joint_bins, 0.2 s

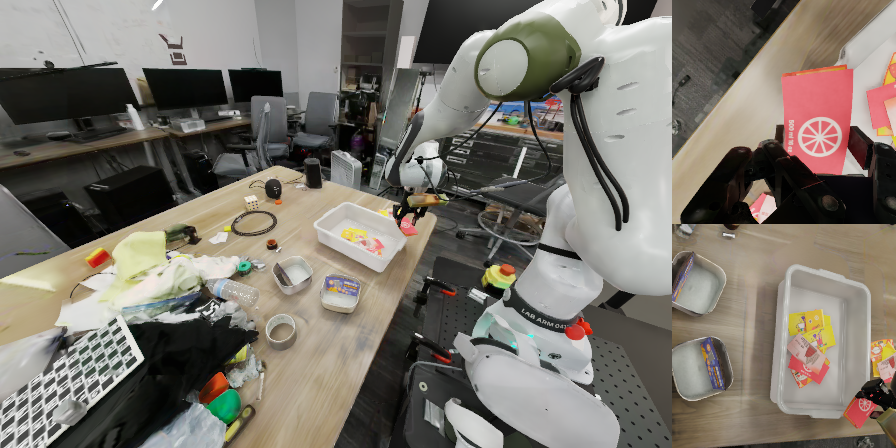R joints 11 28 -45 -138 41 152 -16, 367 -310 113, 0 0 -100, 79 61 0, 58. Camera 276 507 657, 37 -72 -59, -87 -48 3

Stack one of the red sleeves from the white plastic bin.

128 128 128 128 128 128 128 226
